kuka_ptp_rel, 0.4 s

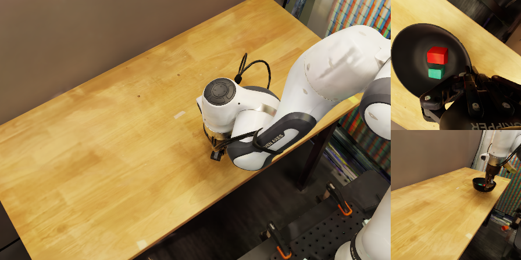R joints 13 8 6 -145 -28 153 5, 449 133 87, 11 -17 -98, -61 77 -20, 4. Camera -84 556 1181, 48 -29 -83, -52 -86 0

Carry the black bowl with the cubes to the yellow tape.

PTP_REL {A1 -2.76, A2 0.93, A3 -2.79, A4 1.21, A5 0.12, A6 -0.03, A7 -0.52}
GRIP(0.1)
